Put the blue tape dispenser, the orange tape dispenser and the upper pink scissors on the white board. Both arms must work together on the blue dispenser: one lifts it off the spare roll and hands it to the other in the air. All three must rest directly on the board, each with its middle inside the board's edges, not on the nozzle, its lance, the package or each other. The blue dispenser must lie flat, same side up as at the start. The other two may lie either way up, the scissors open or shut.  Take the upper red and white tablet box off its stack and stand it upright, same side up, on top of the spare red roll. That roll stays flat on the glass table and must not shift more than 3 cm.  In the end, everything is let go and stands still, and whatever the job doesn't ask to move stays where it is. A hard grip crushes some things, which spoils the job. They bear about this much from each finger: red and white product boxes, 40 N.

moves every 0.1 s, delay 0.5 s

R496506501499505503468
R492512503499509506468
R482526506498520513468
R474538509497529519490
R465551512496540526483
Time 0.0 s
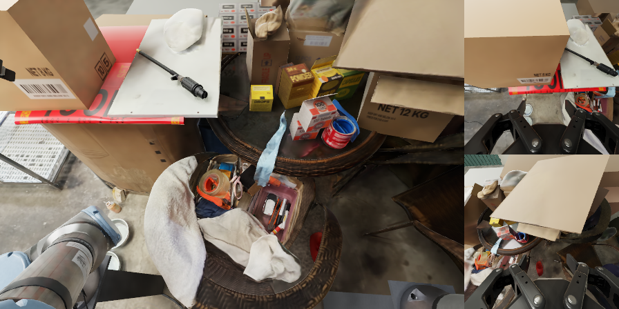C559 R643573327502586552600503493087 L374578347504588547600499493088

R458561514495547531500
R454567515494552535500
R451571516493555537500
R449573516493557538500
R448574516493558538500
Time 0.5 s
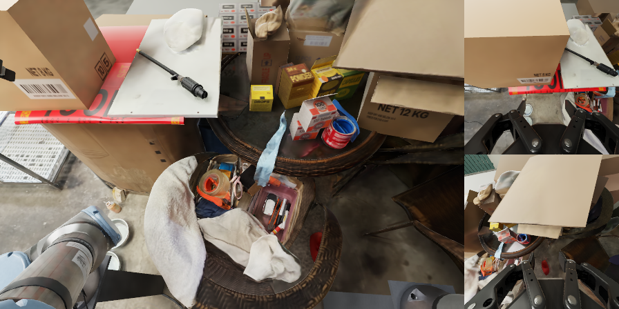C559 R639578328501587550597512479057 L374578347504588547600499493088

R448575517493558538500
R449575517493558538500
R451574520493558538500
R452572523493558539500
R455570529493558539500
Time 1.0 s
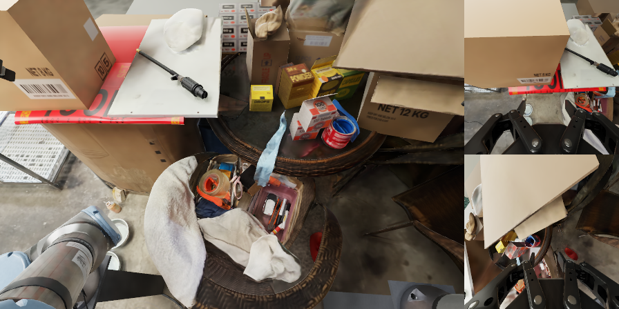C559 R626598333495589546563538432055 L374578347504588547600499493088

R458569534493558539500
R461566539493557538500
R465564543493556537500
R470558544494552535500
R474553544494548532500
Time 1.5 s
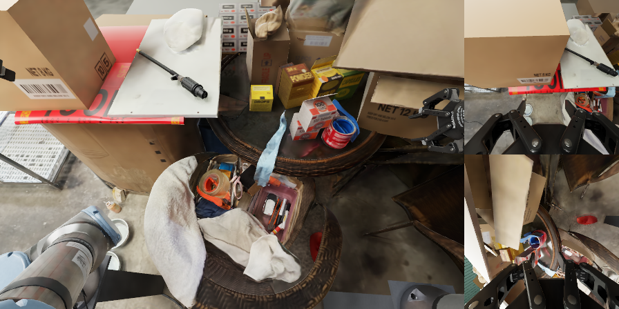C559 R611620339487588545495545411055 L374578347504588547600499493088

R479544539495541527500
R483537535496535523500
R487528527497526518500
R491520522498520513500
R494513514499513509500
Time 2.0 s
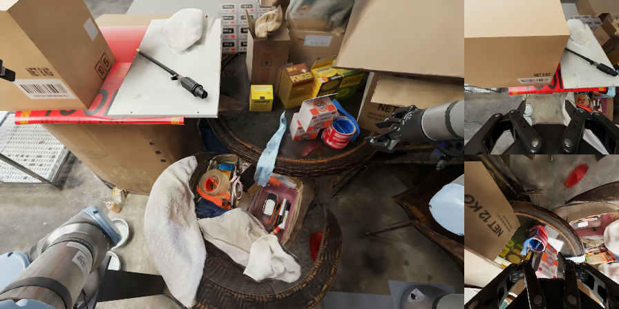C559 R599640351480585549432524431055 L374578347504588547600499493088

R496507509499508505500
R498504505500504503500
R499501503
R499500502
hold
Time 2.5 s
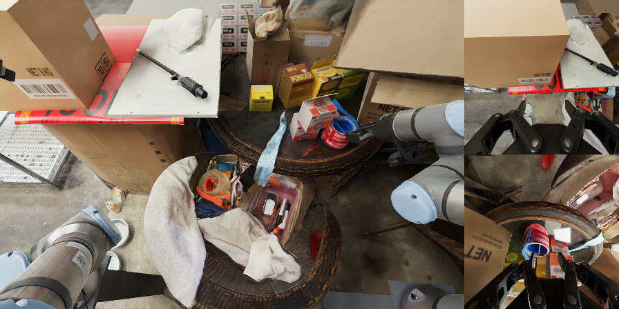C559 R594651360479583552409503458055 L374578347504588547600499493088

hold
hold
hold
R498506506
R496512511
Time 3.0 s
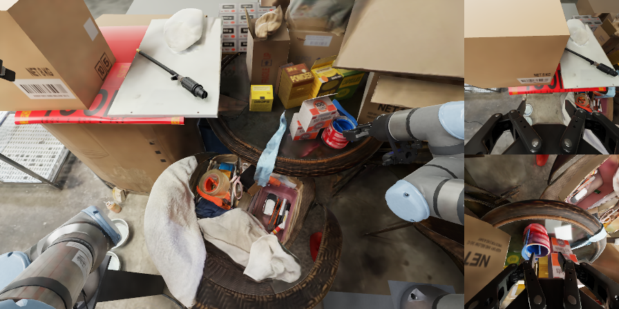C559 R593652362478582553407500462055 L374578347504588547600499493088

R493520518
R491527524
R491530525
R491531525
R491531523
R492530521
R493526517
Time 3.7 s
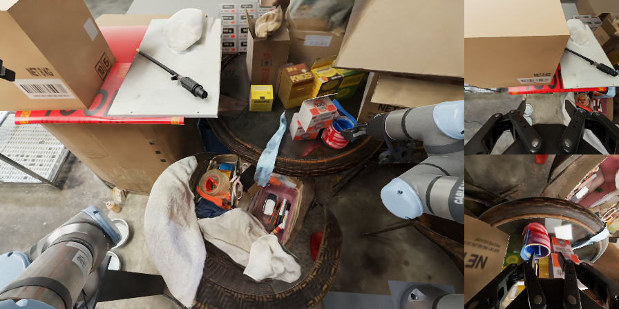C559 R592654364478582553407500462055 L374578347504588547600499493088

R495522514
R496515509
R498510505
R499505503
R500503501
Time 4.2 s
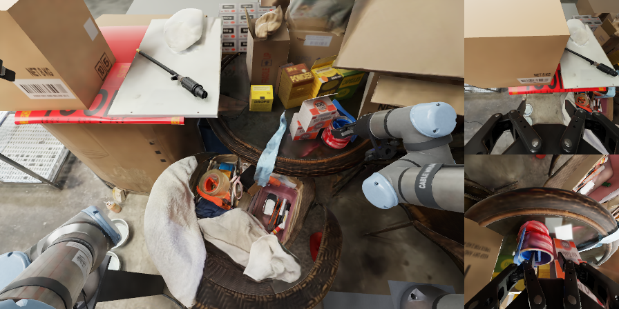C559 R590663372478582553407500462055 L374578347504588547600499493088

R500503500
R500503499
R500502499
R500502498
R500502498495501498460
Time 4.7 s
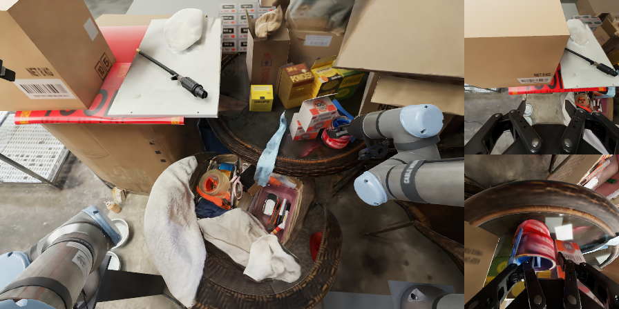C559 R588667375478582553407500462055 L374578347504588547600499493088

R501501497491501496460
R501501497491501496460
R500500497493501497490
R500490495496501498460 L511502498500503500477
R501483492498500499461 L522503496500505500477
R502474479499500500461 L545507493500511500477
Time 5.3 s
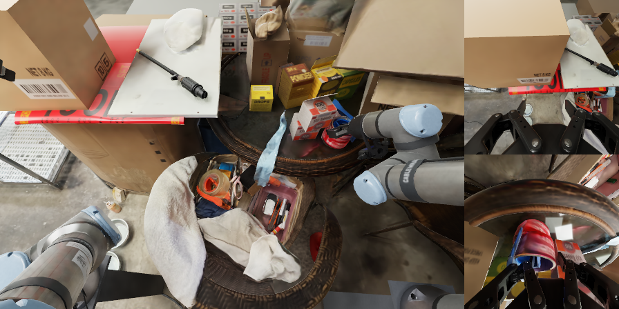C559 R588668375478582553407500463055 L374578347504588547600499493088

R502468467500499500461 L565510489499515500490
R503462448 L583513486499520501490
R502458434500497500490 L595514484499523501500
R502455424500497500490 L602515482499525501500
R502453418500497500490 L606516481500525501500
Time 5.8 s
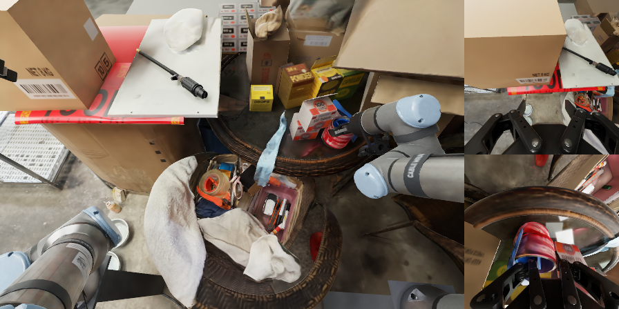C559 R589666373481586547407500464038 L376579346505588547600499491081

R495453420500495500490 L608516480500526501500
R487454423500493500490 L608517480500526501500
R479462440500480500490 L609518482499526501500
R473470456500468500490 L609520483499526501500
R466478473500457500490 L610522487499526501500
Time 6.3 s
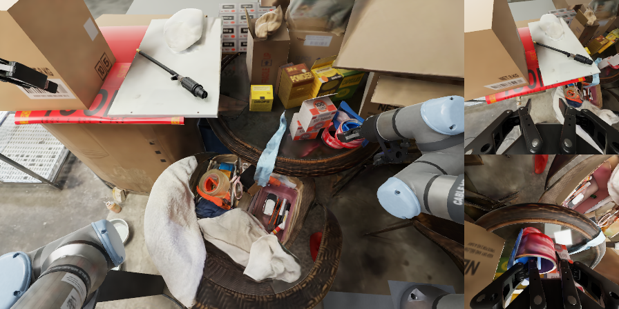C559 R589654358480586547407500462038 L401582343513589544596500471065

R461483485500450500490 L610525489499527501500
R455485495500447500490 L609528494499527501500
R451488501500445500490 L609530497499527501500
R449489505500445501490 L607534502499527501500
R448490507500444501490 L606537506500527501500
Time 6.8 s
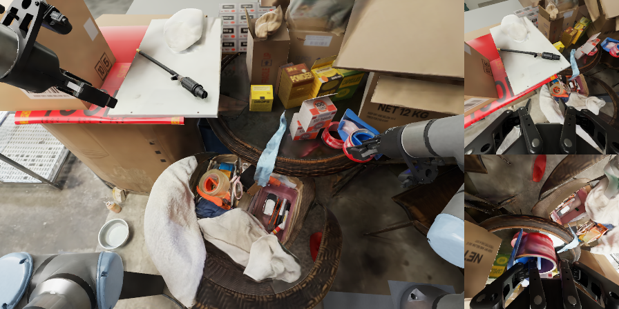C559 R585642338474586543414499449038 L433587338524589538584501446065

R450491508500447501490 L605540510500526501500
R452491508500449501490 L604541513500526500500
R458492507500456501490 L603543515499526500500
R464493506500462501490 L603544516499526500500
R472495504500471501490 L598543516499526501500
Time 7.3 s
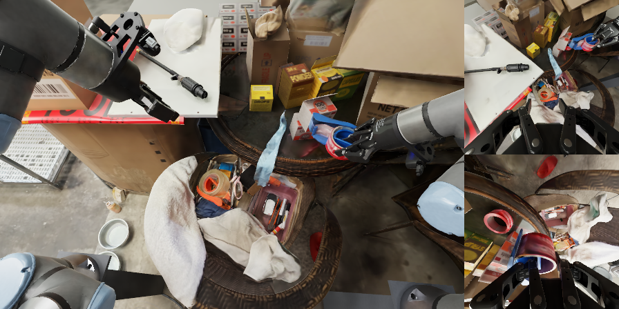C559 R571638336455587523453499412038 L465596337532590529566501425065

R479496503500478501490 L594541516499525501500
R486498501500485501490 L582537514500522501500
R491499500500491500490 L572532513500519500500
R495499500500495500490 L555525510500514500500
R498500499 L542519507500511500500
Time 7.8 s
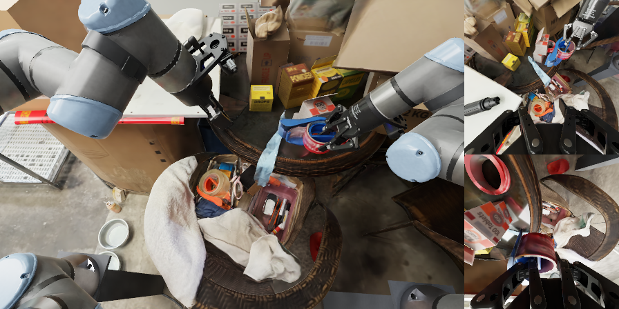C559 R557635339449586498501499400038 L496608341539590519543500410065

L527512505500507500500
L517507503500504500500
L509504501
L505502501
L503501500
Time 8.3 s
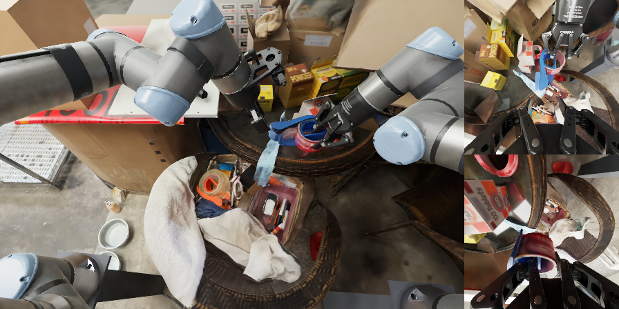C559 R553634340450586491516499401038 L519618346541591510523500403065

hold
hold
hold
hold
hold
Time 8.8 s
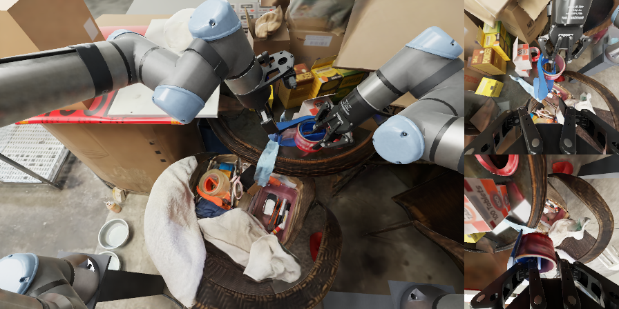C559 R553634339450586490517499402038 L525621346541591508518500402065

hold
L503509501500500498500
L506518501500500496500
L510528502499500495500
L512534502499500495500
L514537503499499496500
L516538503
L515533502
L513528501
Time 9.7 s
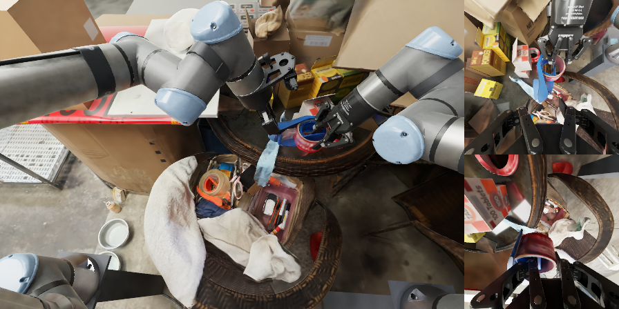C559 R553634339450586490517499402038 L526622347543590508518500402065

L509520500
L505513500
L502508500
L501504500
L500503500
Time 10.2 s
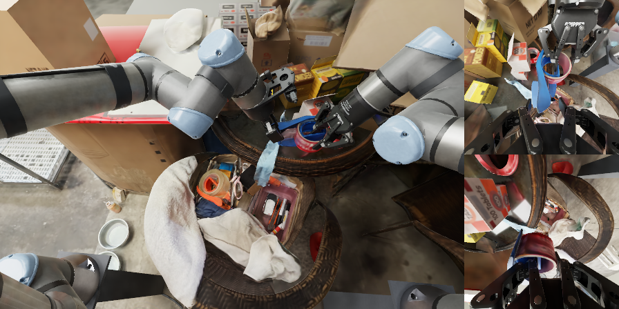C559 R553634339450586490517499402038 L530632348546588508518499402065

hold
hold
hold
hold
hold
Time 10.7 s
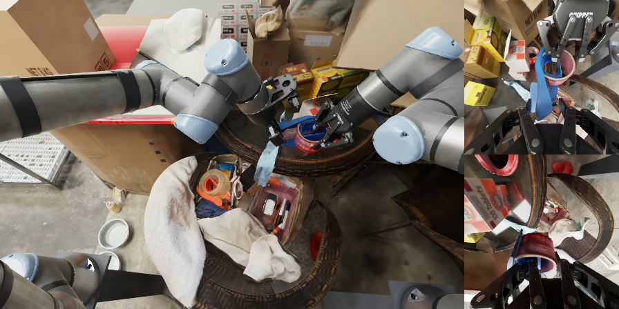C559 R553634339450586490517499402038 L532636348547588508519499402065

hold
L500499500500501500460
L500499500500501500460
L500499500500501500460
hold
L500498501500500500460
L500499501500500500460
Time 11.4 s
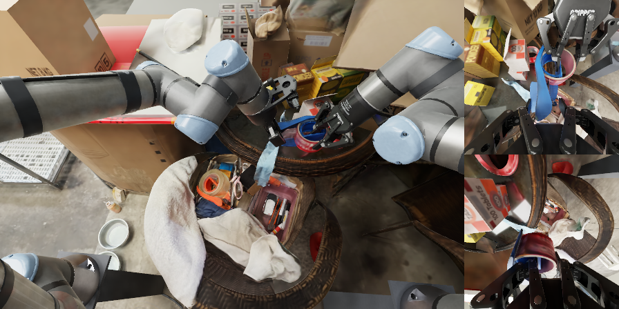C559 R553634339450586490517499402038 L532637348546588508519499402065

L500499501500499500460
L500499501501499500460
hold
hold
hold
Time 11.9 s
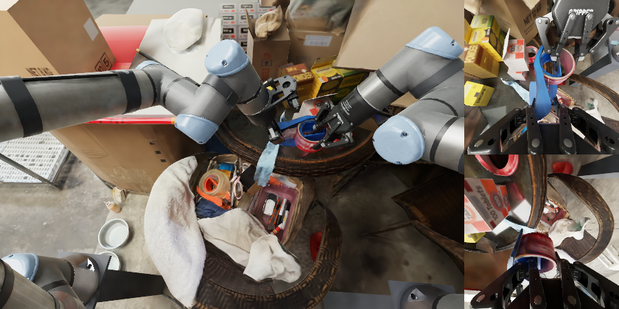C559 R553634339450586490517499402038 L532637347546588507518498402043

hold
hold
hold
hold
hold
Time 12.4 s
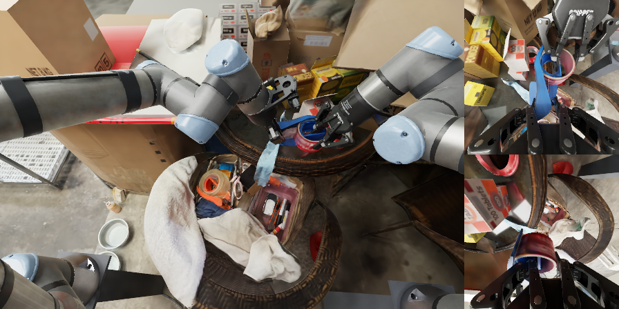C559 R553634339450586491517499402038 L532636348546588507518499402043

R499499500500500500517
R499499500500500500517
R499499500500500500517
R499499500500500500517
R499499500500500500514
R499498500
R505490501
R510481502
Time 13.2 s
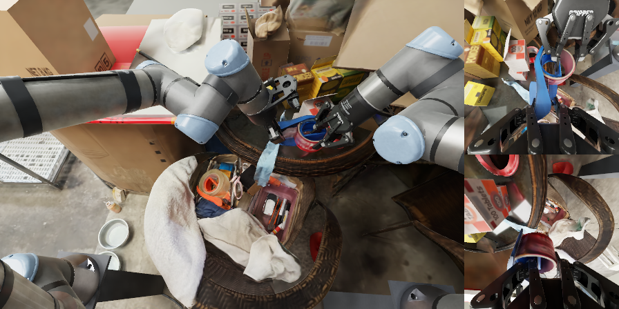C559 R553634339450586491517499402040 L532636348546588508519499402043

R520468503501497500500
R529458505502493499500
R528462504506477496500
R525470503510462492500
R521478502514449489500 L491495499499497500490
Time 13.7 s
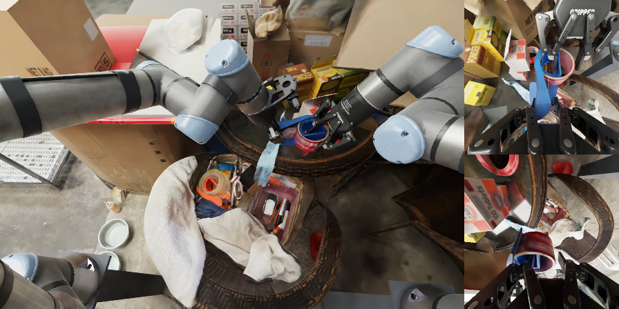C559 R553634339450586490517499402055 L532636348546588508519499402043

R518485502517440487500 L481490498499494500490
R517489501518434486500 L466474499499487501490
R516491501519432486500 L454459501499481501490
R516491502519430486500 L451440508499475502490
R516491502519430485500 L451425515498472502490
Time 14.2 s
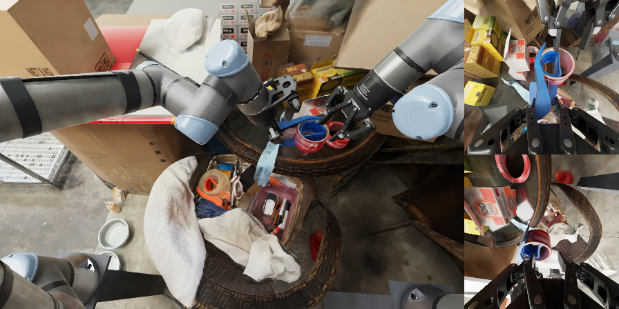C559 R560623341454588487533503406055 L532636348546588508519499402043

R516492503518429486500 L449420527498468502490
R516492503517429486500 L447419537498466502490
R514491503513428490500 L441434551498465502490
R513492503509427494500 L436448563499465502490
R511493503505427496500 L433465572499466502490
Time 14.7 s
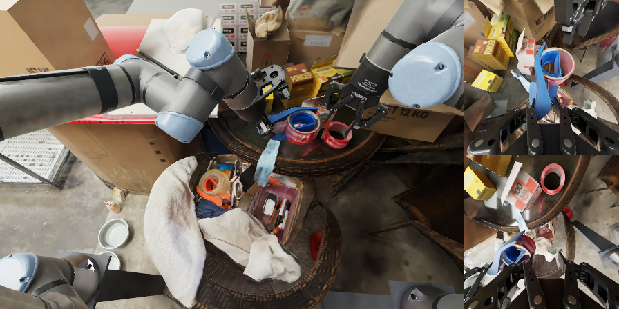C559 R565619341479596482585509448055 L522627348544589514533498405043

R510493502502426498500 L431477579499467502490
R510494502500426498500 L430485582499467502490
R510494502499426498500 L430490584498468502490
R509494502499430498500 L430493585498468502490
R509494502499433499500 L430494585498468502490
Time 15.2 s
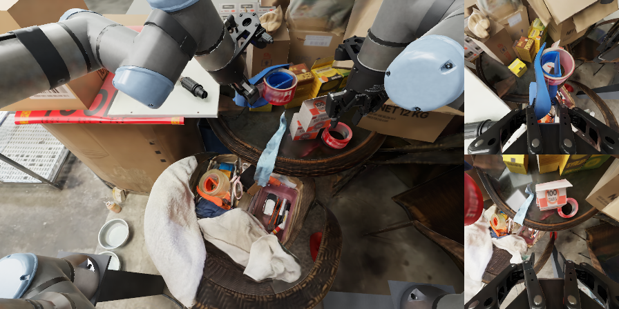C559 R569617342501600491598501521055 L506606360535590526563498422043

R508495502499440499500 L434500578498469502490
R507496501499446499500 L439506571498471502490
R506498501499455499500 L448518558499478502490
R505498501499462499500 L457529547499485501490
R504499501500471499500 L466538534499491501490
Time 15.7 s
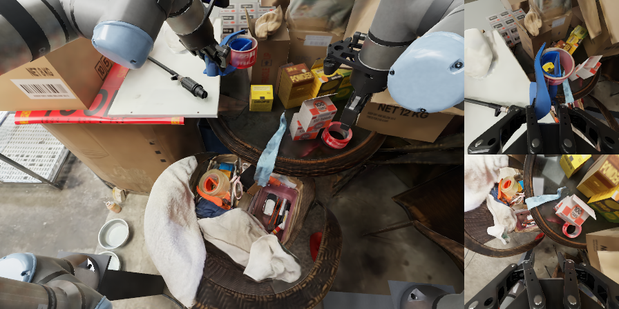C559 R572615342508600495556499583055 L486601384523591534585499448043

R503499500500478499500 L473543525500496500490
R502500500500486500500 L480541516
R501500500500492500500 L486536511
R501501500500496500500 L491525506
L494517504
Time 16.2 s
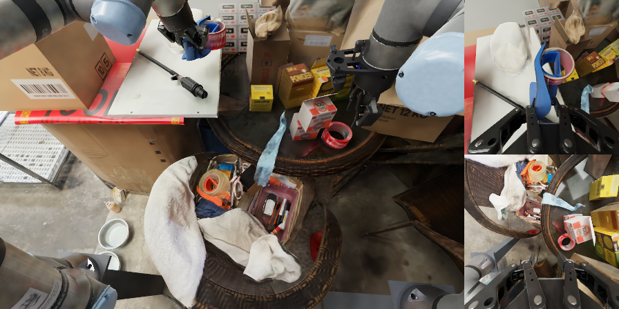C559 R574614343510600499506500600055 L469604404511592538596500472043

L497510502
L498506502
L499504501
L499503501
L499502501
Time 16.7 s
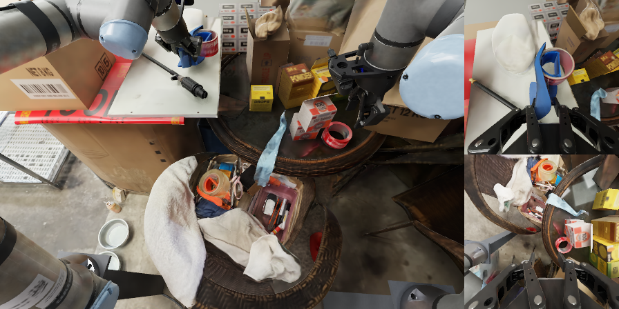C559 R574613343510599501491500600055 L463614409510592538597500474043

hold
hold
hold
hold
hold
